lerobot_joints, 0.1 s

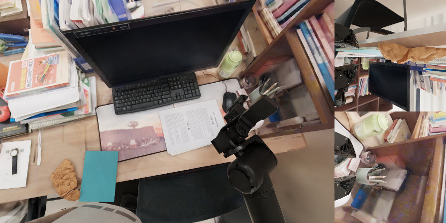R joints 2 -45 8 -124 -75 23 -73, 491 -408 214, 69 -49 -53, -58 -82 0, 35. L joints 33 31 -78 -64 150 -36 -103, -52 188 22, 96 -26 -3, 3 0 100, 30. Camera 250 -125 780, 25 4 -97, 18 -98 1
{"right_j1.pos": 1.9, "right_j2.pos": -45.2, "right_j3.pos": 8.4, "right_j4.pos": -123.7, "right_j5.pos": -74.7, "right_j6.pos": 22.9, "right_j7.pos": -72.5, "right_grip.pos": 38, "left_j1.pos": 32.7, "left_j2.pos": 30.9, "left_j3.pos": -77.9, "left_j4.pos": -63.7, "left_j5.pos": 150.5, "left_j6.pos": -35.9, "left_j7.pos": -103.5, "left_grip.pos": 32}

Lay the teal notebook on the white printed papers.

{"right_j1.pos": 1.9, "right_j2.pos": -45.2, "right_j3.pos": 8.4, "right_j4.pos": -123.7, "right_j5.pos": -74.7, "right_j6.pos": 22.9, "right_j7.pos": -72.5, "right_grip.pos": 38, "left_j1.pos": 33.6, "left_j2.pos": 25.6, "left_j3.pos": -72.4, "left_j4.pos": -55.9, "left_j5.pos": 148.8, "left_j6.pos": -31.5, "left_j7.pos": -103.7, "left_grip.pos": 31}
